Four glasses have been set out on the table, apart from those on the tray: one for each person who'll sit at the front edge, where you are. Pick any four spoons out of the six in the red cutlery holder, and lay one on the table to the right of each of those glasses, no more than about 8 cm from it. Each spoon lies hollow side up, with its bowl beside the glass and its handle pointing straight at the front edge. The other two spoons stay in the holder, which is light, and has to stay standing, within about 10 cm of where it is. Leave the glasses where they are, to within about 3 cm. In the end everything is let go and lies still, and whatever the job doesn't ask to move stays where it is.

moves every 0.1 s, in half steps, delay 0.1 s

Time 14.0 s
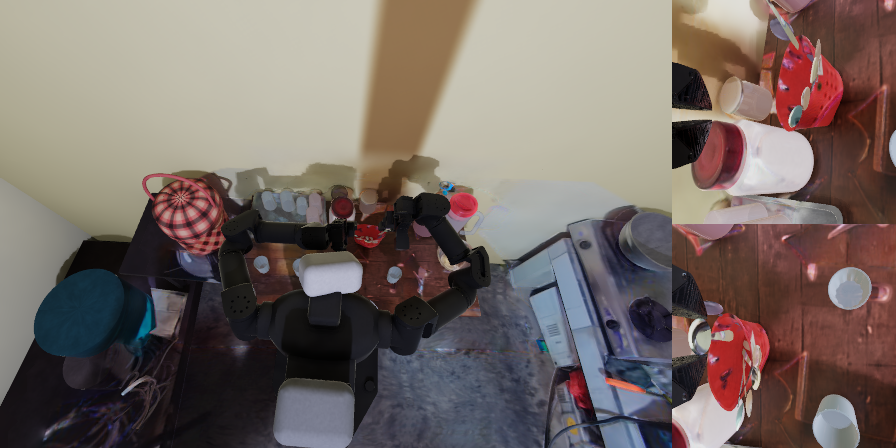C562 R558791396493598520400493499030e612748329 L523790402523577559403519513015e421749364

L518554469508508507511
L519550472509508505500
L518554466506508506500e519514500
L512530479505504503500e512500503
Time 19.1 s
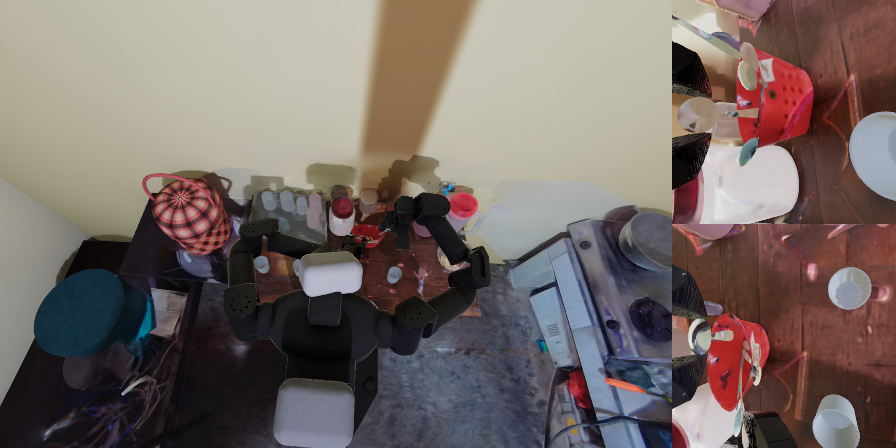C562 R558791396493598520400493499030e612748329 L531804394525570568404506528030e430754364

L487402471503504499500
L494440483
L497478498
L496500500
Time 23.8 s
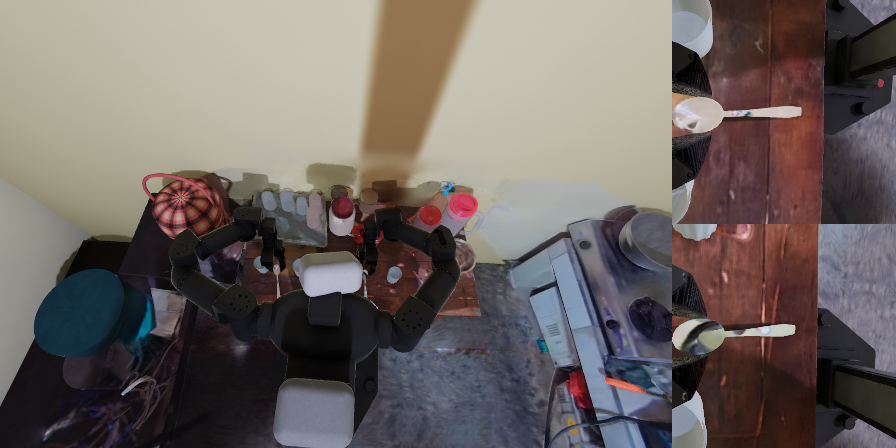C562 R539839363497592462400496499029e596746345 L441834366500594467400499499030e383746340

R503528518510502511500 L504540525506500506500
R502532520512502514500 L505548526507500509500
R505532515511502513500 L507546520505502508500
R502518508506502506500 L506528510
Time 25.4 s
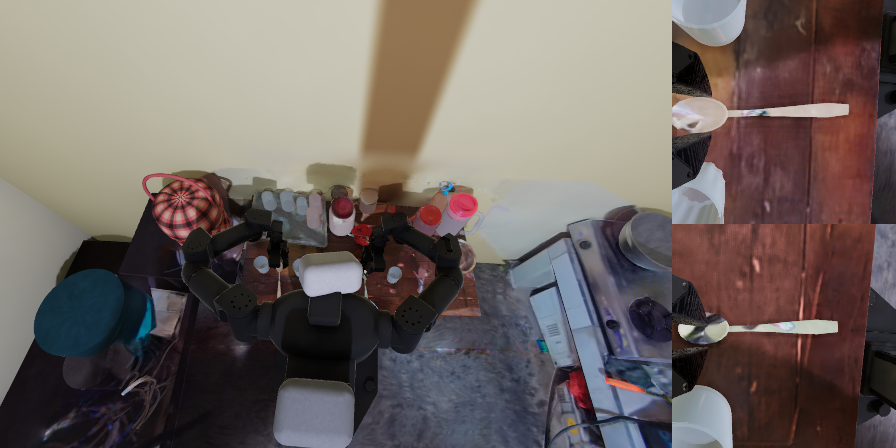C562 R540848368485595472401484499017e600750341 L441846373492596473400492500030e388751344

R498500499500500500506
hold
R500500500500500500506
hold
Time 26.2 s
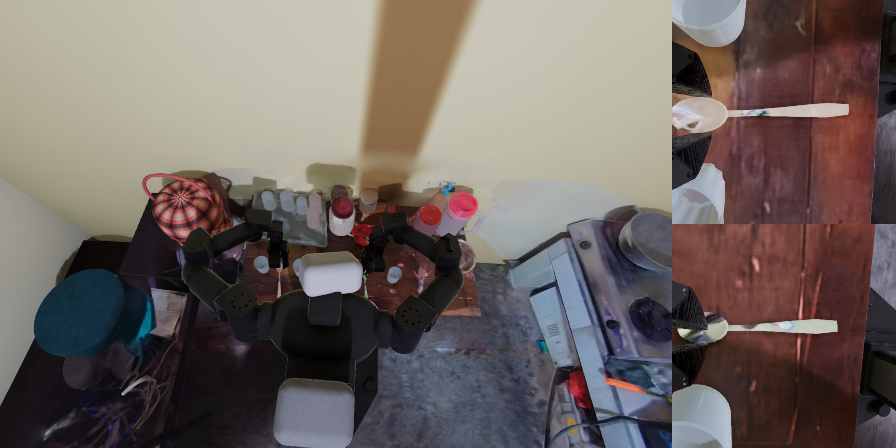C562 R539848368485595472401484499010e600750341 L441846373493596473400492500030e388751344

R500500500500500500506
hold
R500500500500500500506
hold
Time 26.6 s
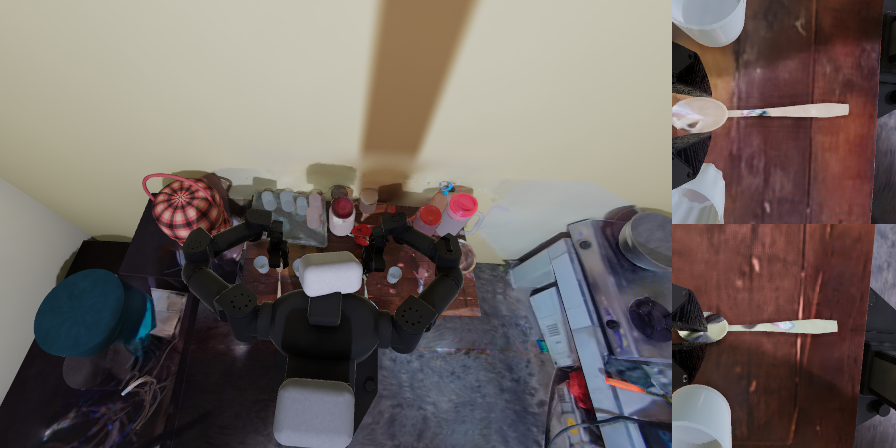C562 R539848368485595472401484499006e600750341 L441846373493596473400492500030e388751344

R500500500500500500506
hold
R500500500500500500506
hold
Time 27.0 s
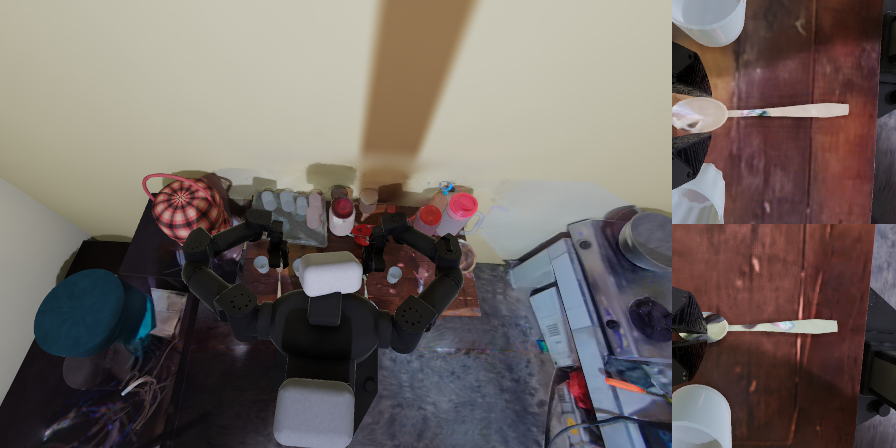C562 R539848368485595472401484499003e600750341 L441846373493596473400492500030e388751344

R500500500500500500506
hold
R500500500500500500506
hold
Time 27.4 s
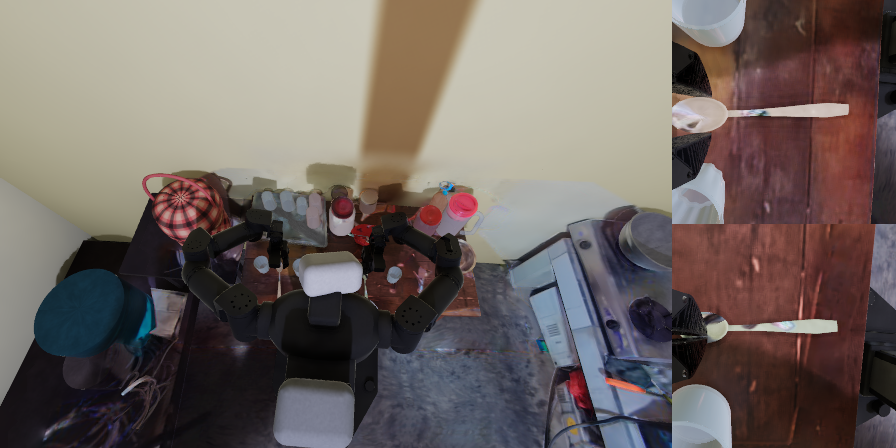C562 R539848368485595472401484499000e600750341 L441846373493596473400492500030e389751345

hold
R503492502508488507540 L501510503
R504482505516476516540 L504518505502500504500
R509478508518474517533 L502520504
R509482508515478514515 L503516502501502503500
R507488504510484511506 L501512503
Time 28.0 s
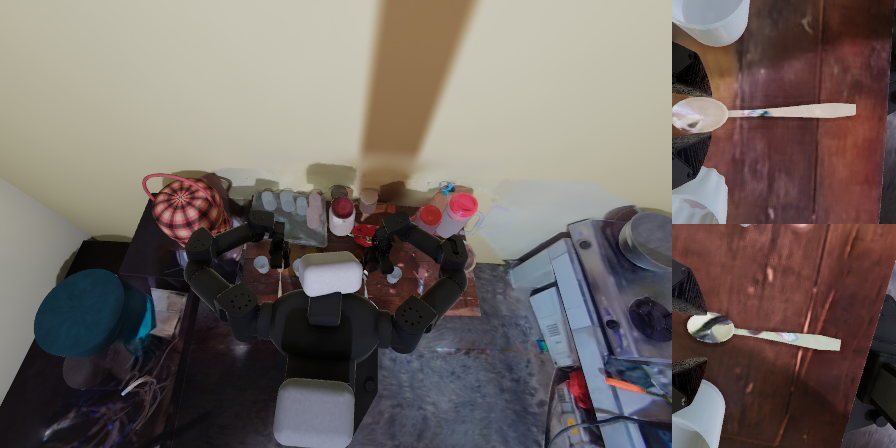C562 R540845369479596480406475479040e603749338 L442849374490596474400490500030e390752345

R507492504508488507500 L502510501501500503500
R509494505508488507500 L502510501
R509494505508488507500 L502508501
R510494506509490505500 L501508503502500501500
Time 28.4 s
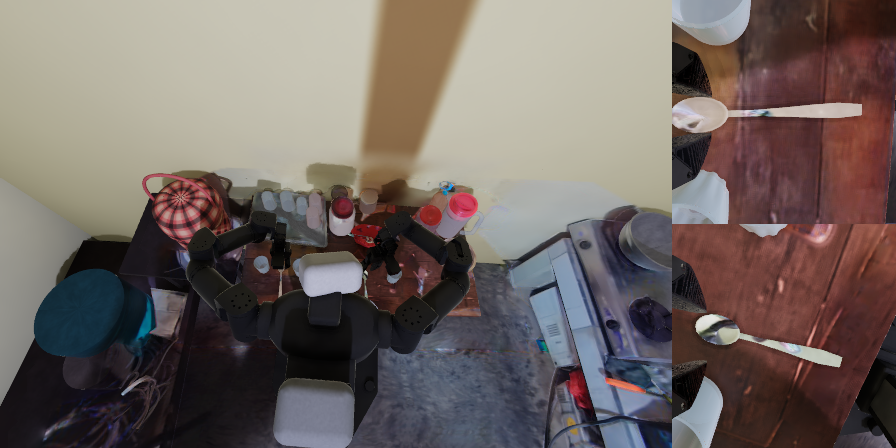C562 R542843370476595482409471470041e605749337 L442851374489596475401489500030e391753346

R509492505506488506500 L499508502
R506496501502494504500 L501504498
R502498504
hold
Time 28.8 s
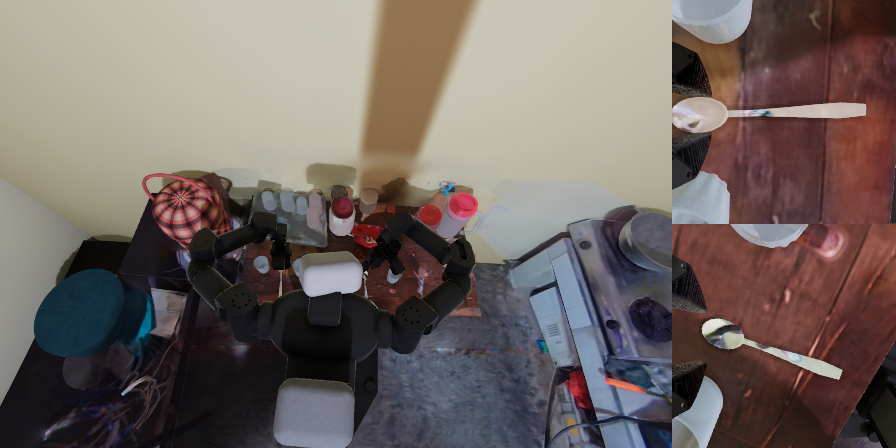C562 R543842370474595484412470464042e606748336 L442852374489596476401488499030e392754346

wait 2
Re502472508
Re500444519
R508500502e496430523
R506500501e489426526
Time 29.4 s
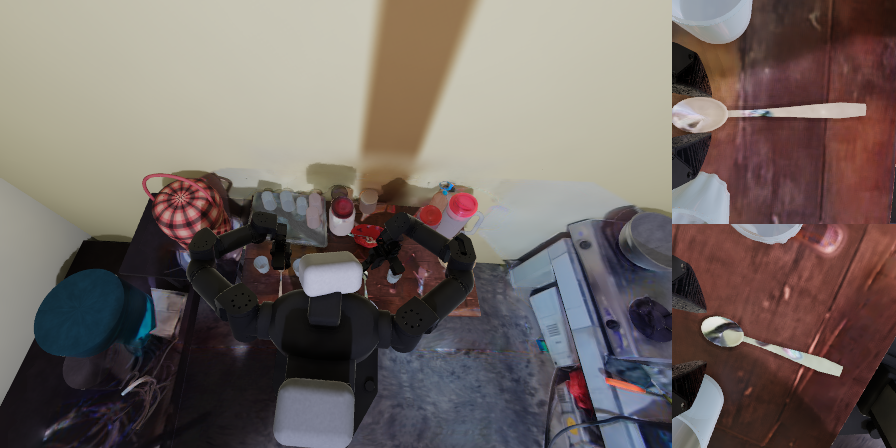C562 R543843370473595484412469465042e606742337 L442852374489596476401488500030e392754346

R500496504e485420526
R497490512e479414527
R502490513e481426521
R507494511
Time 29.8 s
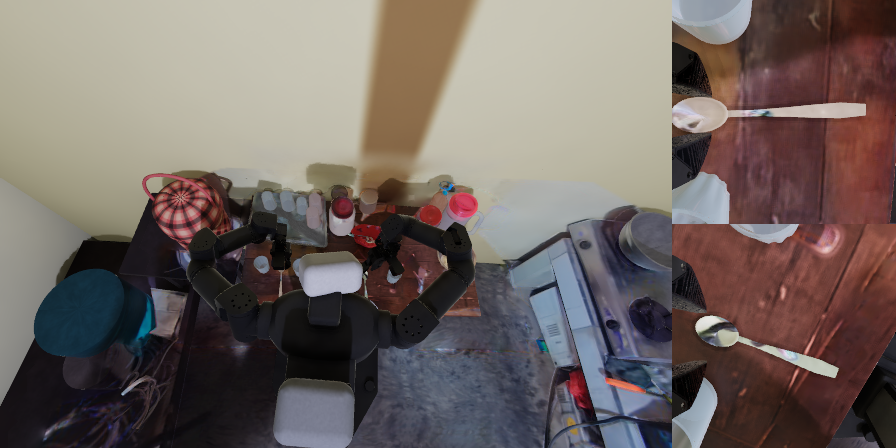C562 R542843369474595483412470463042e604733341 L442852374489596476401489500030e392754346

R508496507
R503498506
R501498503
R504500500
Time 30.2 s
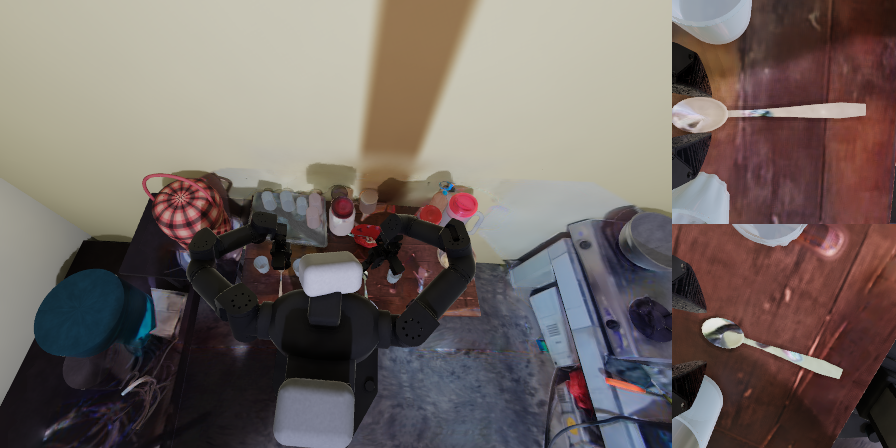C562 R543842371474595484412470464042e603728343 L442852374489596476401489500030e392754346

R504502498
hold
hold
hold
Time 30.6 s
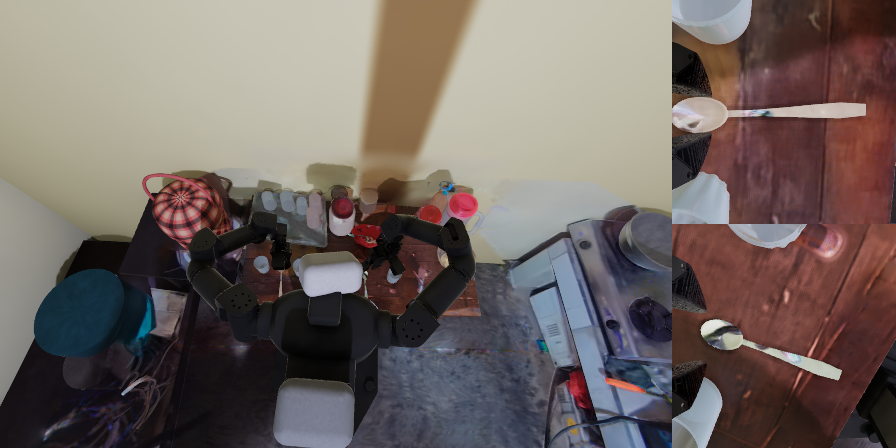C562 R543842370474595484412470464042e602727343 L442852374489596476401489500030e392754346

hold
hold
R500498500 L500500500502500501514
L500498500502500501512
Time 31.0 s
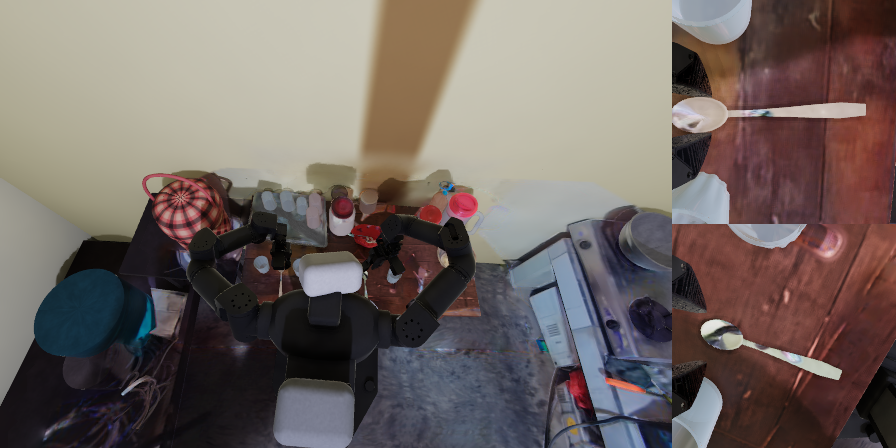C562 R543842370474595484412470464042e602726343 L443852374489596476401488500032e391753346

R507488504508484498500 L498474499499500502509
R512480507515470495500 L497452501
R516472516516468496500 L506438517510502494500
R523472520515468495500 L510432527521506489500
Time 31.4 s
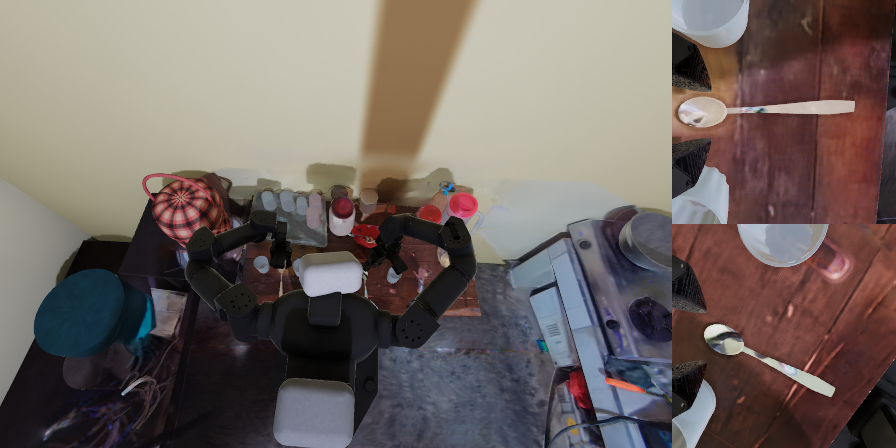C562 R545840371478597487417474450042e602724343 L443846374488596476401488500040e390751346

R519480516509480496500 L506450522517504491500
R519480518508480498500 L517456526517506491500
R531476523510474494500 L529452538521508489500
R525476524509480496500 L527456537519506488500
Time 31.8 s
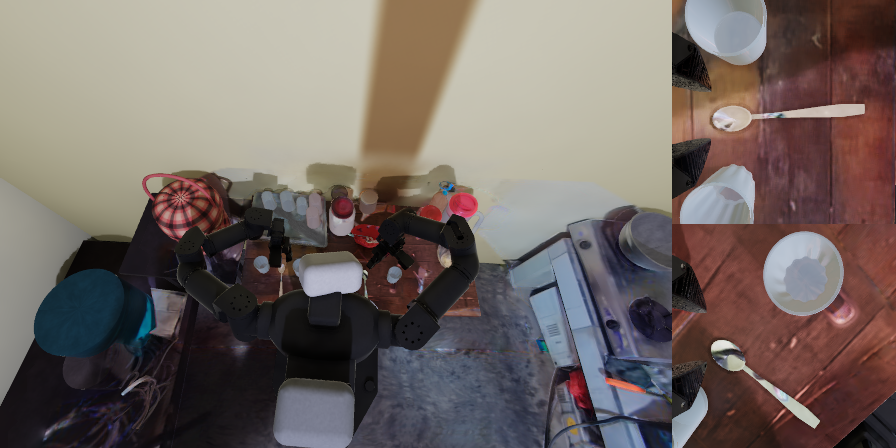C562 R550836374483598490428481433042e603720342 L446836379494599488400495504040e385747343

R526474527509478496500 L532462533519508488500
R537470531510472494500 L542462534521510489500
R529472526509478496500 L541466529518508490500
R530472527508478498500 L546470527518508490500e503508499
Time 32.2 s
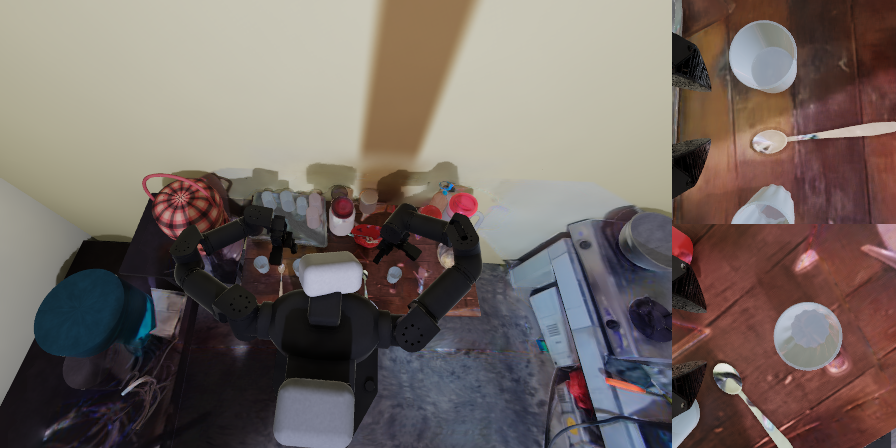C562 R556830381488599495442489419042e604716340 L454828387503600503401503510040e384745342

R536468533509474496500 L557470529521510489500e505512503
R530470532509480496500 L553476520516508489500
R526468531506478497500 L556478515516510489500
R530464539506472497500 L564480517519510488500
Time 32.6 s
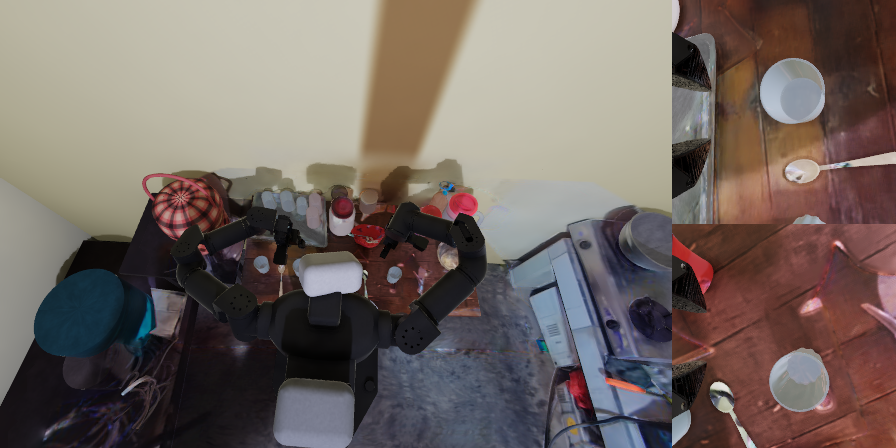C562 R561824387490600497458494410042e605711338 L464823392511598516402508517040e386746343

R529468538506478497500 L560482512516510489500
R526470534505478499500 L559484510516510489500
R527466541505474499500 L568484510517512487500
R526470539505480499500 L562486504514512488500
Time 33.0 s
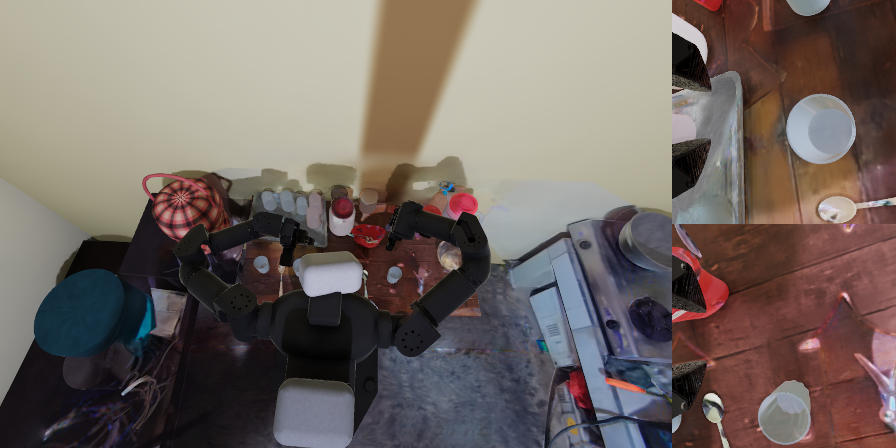C562 R565818393491600499474497403042e605707336 L475820395520595525404513525040e387747345

R522472541505478499500 L562488504516510489500
R519470546504472500500 L569488506519510488500
R519474542504478500500 L564488498514512488500
R516478540502478504500 L561488499514512488500e515528502
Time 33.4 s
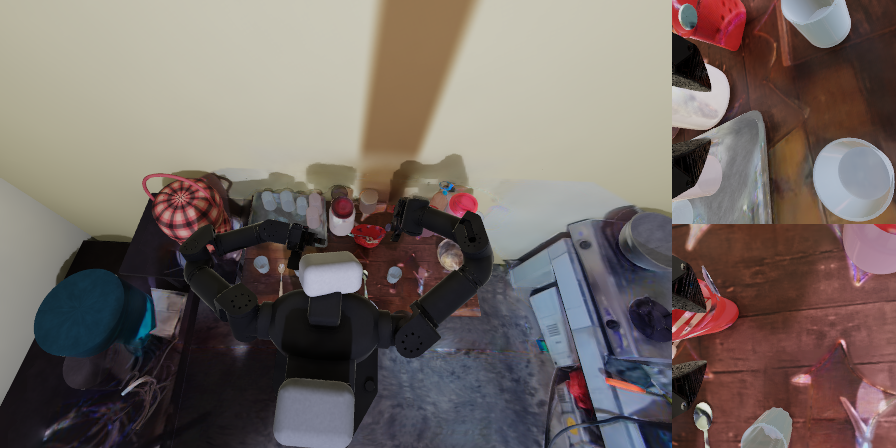C562 R569812402491600501493500400042e605705335 L488818396530589534408518534040e390750346

R511480544501472505500 L568488503520512486500e520532502
R514486539502480504500 L560492496514510488500
R510494534500480504500 L556492496513512489500
R506496534498474508500 L559490502517514487500
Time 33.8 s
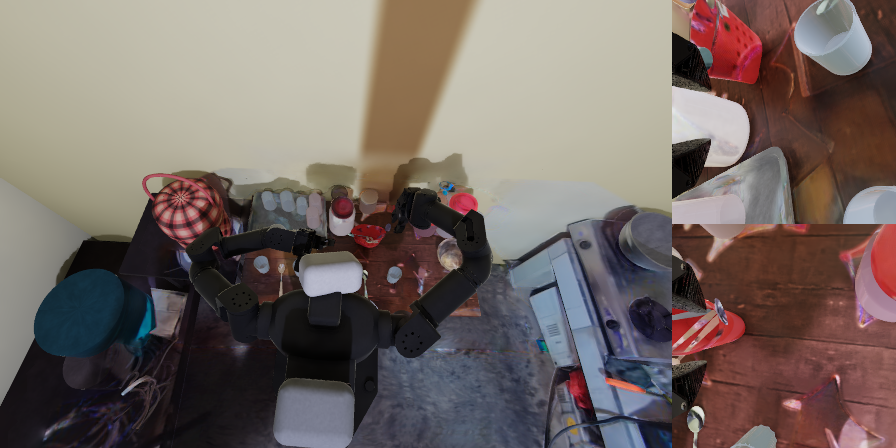C562 R570808409487599499512501401042e604706336 L500816397540582542412520543040e393755347

R506498529499480506500 L549492496513510489500
R507504523499484506500 L539496497511510490500
R500506519498482508500 L538496499511510490500
R503506518499486506500 L530498501511508493500
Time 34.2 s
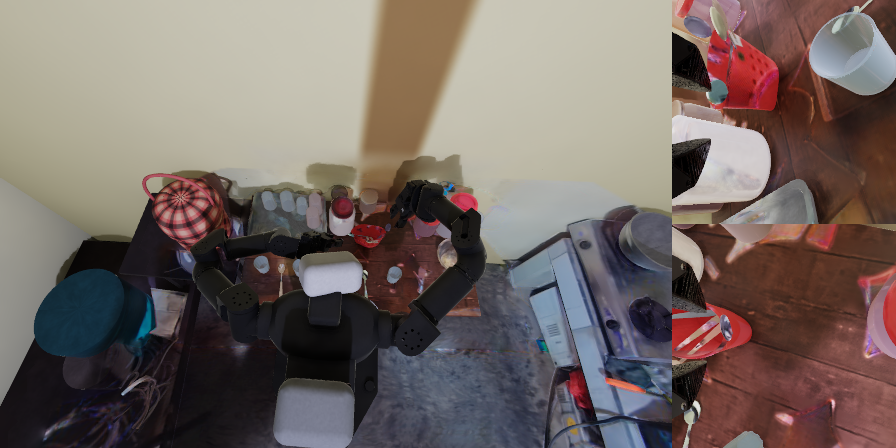C562 R570807414481598495528500404042e602710340 L509814398549574546418522553040e395758347

R504506514499488506500 L526498499509508493500
R502504508500494504500 L515498497505504496500
R503508506498494503500 L512500503506504494500
R500506504497490505500 L514500504507506492500
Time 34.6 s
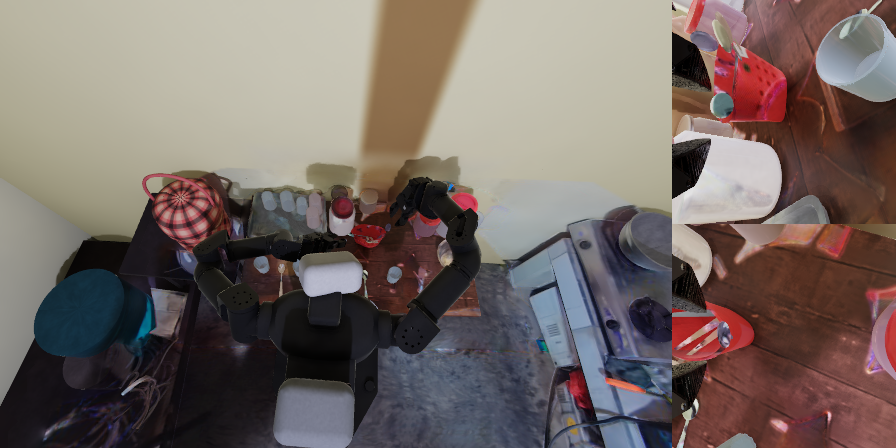C562 R570808416478597492536501407042e601714342 L514814398554569548421522558040e396759347

R501508505499490506500 L511504502505504496500
R500508504499492506500 L507504504506504497500
R500508504498492503500 L510502503508506495500
R500506504498492503500 L510502503506504494500
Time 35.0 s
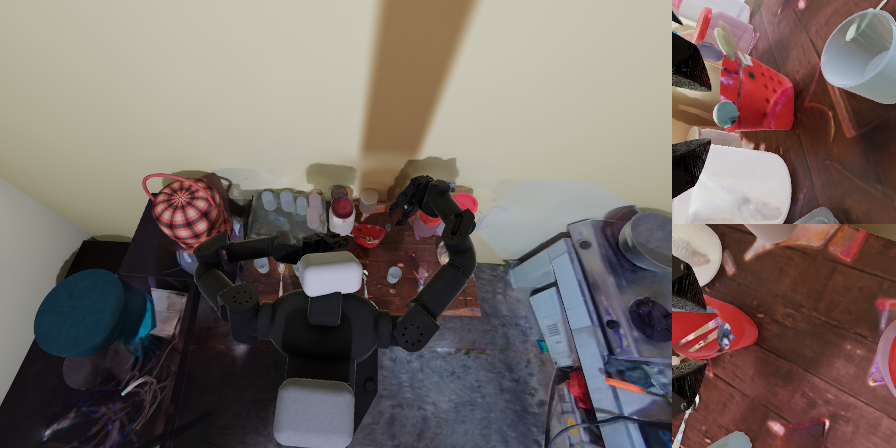C562 R570809417475596489543501410042e599718344 L516814398559564549425522562040e396760346

R500504504500494504500 L504502505505502496500
R501504503
hold
hold
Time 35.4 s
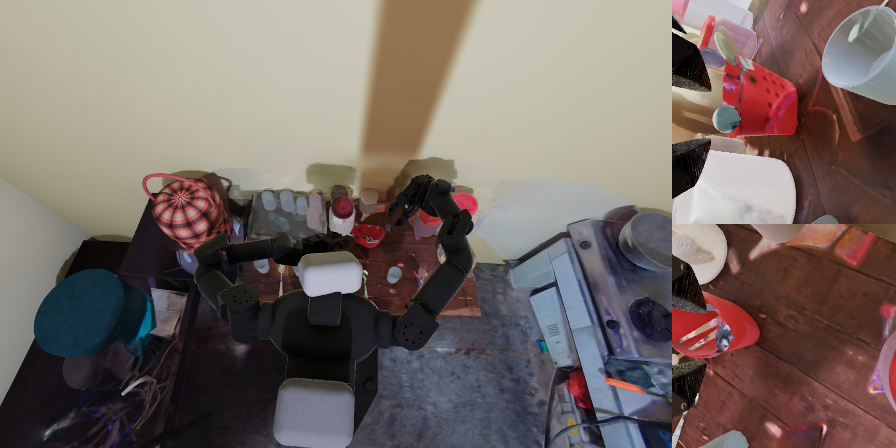C562 R570809417473596487547501412042e597721346 L518815399561562549427522564040e396762346

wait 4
R498524499493502512500 L512516514501498498500
R496544495490504522500 L522530525502496497500
R504544493492506514500 L521524512
R499534495495504504500 L521520508
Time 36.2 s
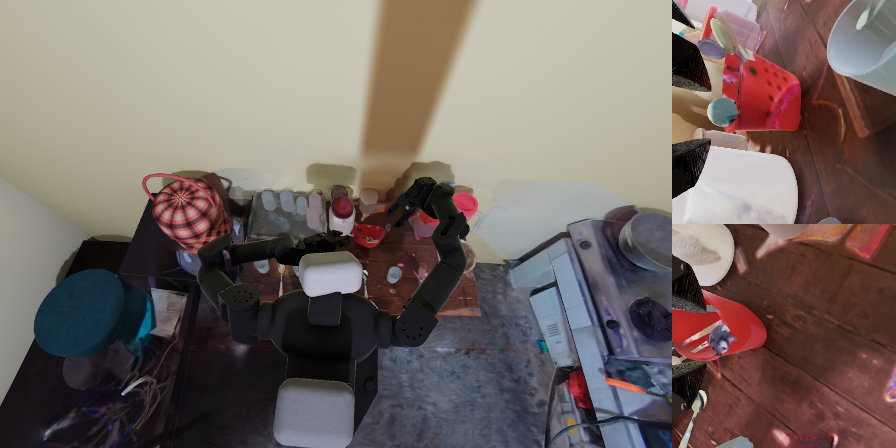C562 R569814416464592484545502411042e595728348 L519818402561560551425522563040e398764346

R489526498 L521516515
R490528494498500503500 L521518512
R496520495 L515512509
R498518496 L515510506
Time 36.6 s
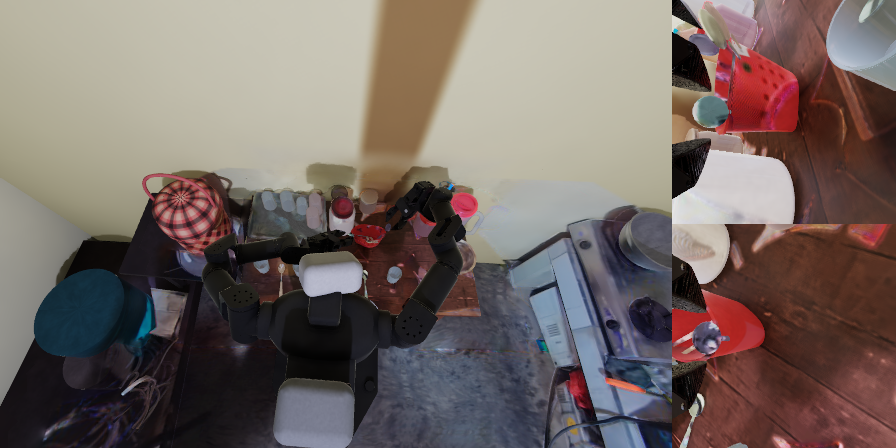C562 R567819416462591483544501410042e594733349 L523821405561560551425522563041e402766348

R495514497 L513508505
R495512497 L511506504
R496512495 L511506504
R496514495 L511506504
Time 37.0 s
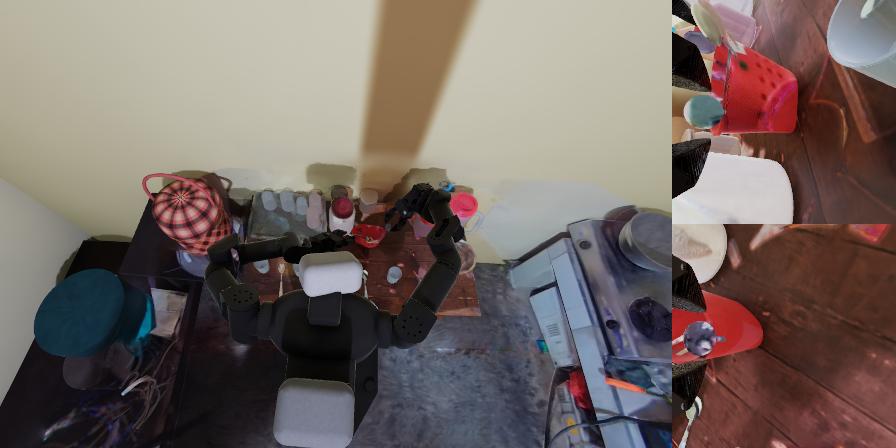C562 R566822416461591483544502410042e593734349 L524823406561560551425522563041e404766348

R499514495 L511506504
R499514495 L511506504
R498508496e495492504 L508502502
R499504497e495492504 L505500499
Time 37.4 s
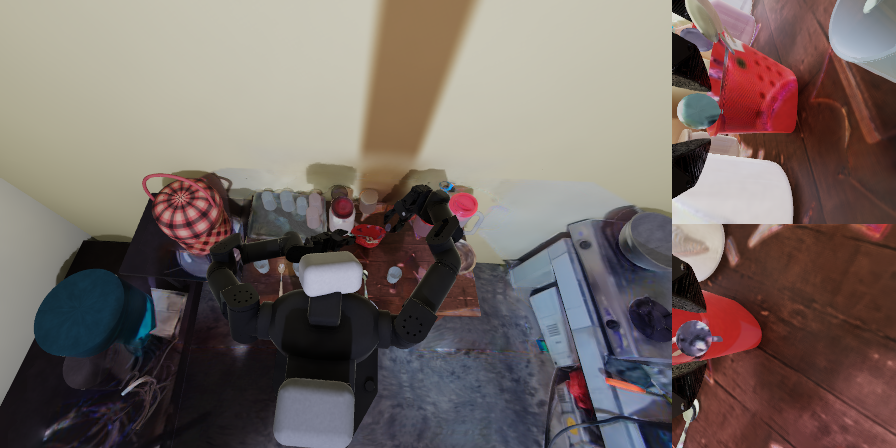C562 R565824415461590483544502410042e593735349 L526825408561560551425522563041e406767349

R505500499 L504498498
R504500500 L504498498
L504498498
hold
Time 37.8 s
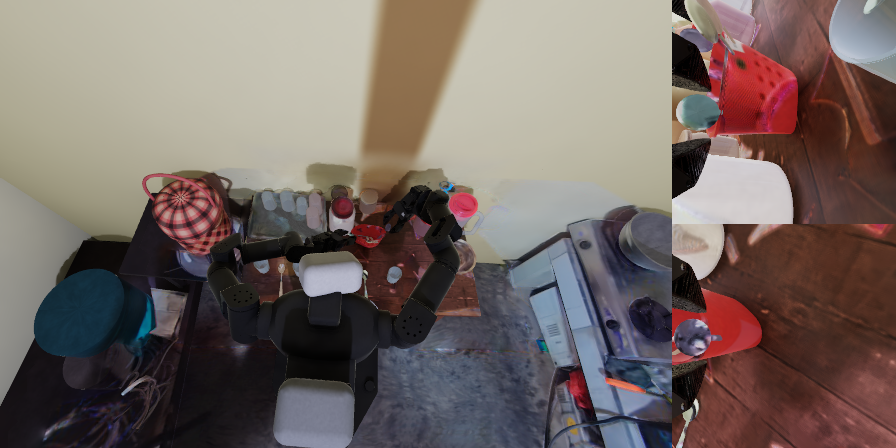C562 R565824415462591482544501410042e592734350 L526824408561560551425522563041e406767349

hold
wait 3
R502500501500500500495 L500500500500498500495
R502500501500500500495 L500500500500498500495
R499500497500500500492 L501500498498500499492
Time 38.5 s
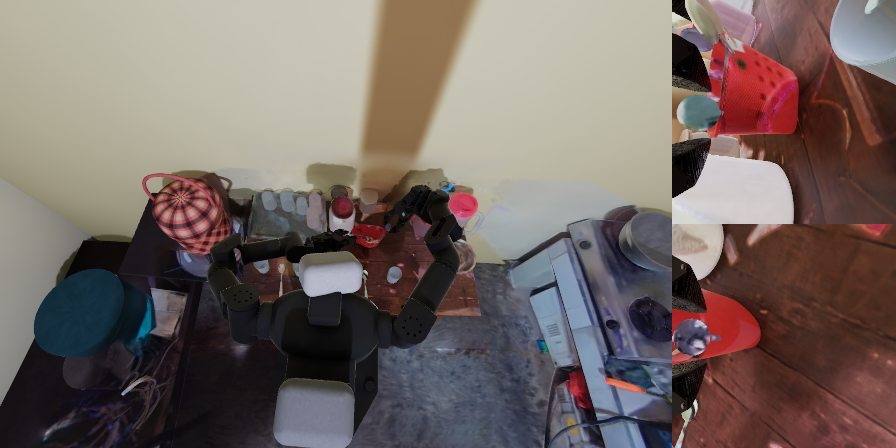C562 R566824415462591483544502410040e592734350 L526824407561560552425522562039e406767349

R497500498500500500492 L500500500500500500492
R500500500500500500492 L498500503500500500492
R502500501500500500492 L498500503500500500492
R500500500500500500492 L499500502500500500492
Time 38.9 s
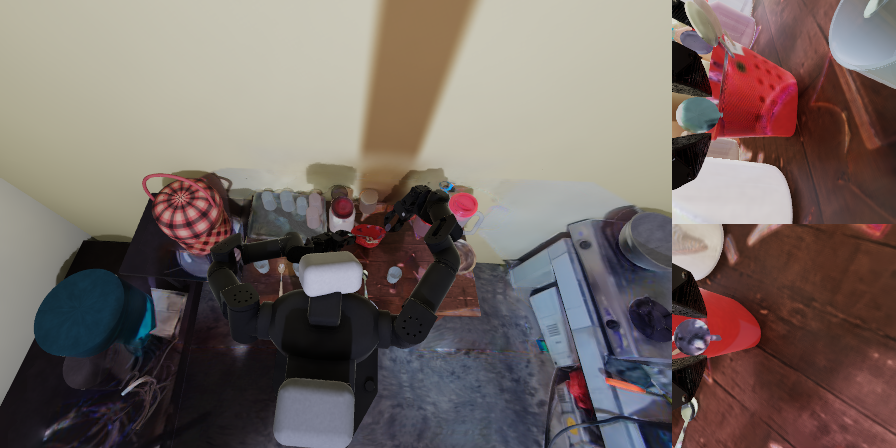C562 R566824415462591483544501410030e592734350 L526824407561560551425523563030e406767349

R497500498500500500492 L499500502500498500492
R498500499500500500495 L499500502500498500495
R503500499500500500495 L500500500500500500506
R506478501501500498506 L495482497
